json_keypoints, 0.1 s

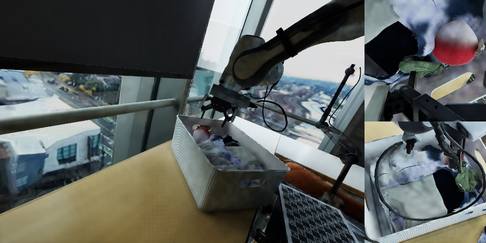R 675 -92 175, 18 -11 -98, 88 47 10, 88. Camera 376 561 408, 53 -77 -35, -74 -62 25
{"arm": {"points": [654.3, -78.2, 292.5, 628.0, -116.7, 169.5, 722.6, -66.5, 180.7]}}

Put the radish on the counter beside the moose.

{"arm": {"points": [655.1, -76.3, 290.7, 628.7, -114.4, 167.7, 722.9, -64.1, 178.8]}}
